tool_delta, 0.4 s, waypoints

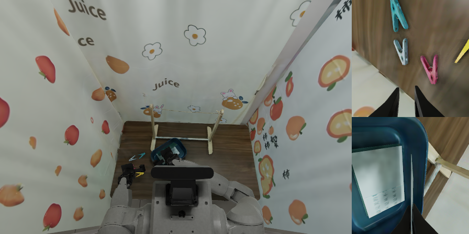R -81 1179 364, -30 81 51, -45 -59 67, 2. L -318 1211 278, -14 82 56, 21 58 -79, 18. Camera 1304, -1 88 47, 100 1 0

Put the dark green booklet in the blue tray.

R502486519501502499498 L500500500500500500501
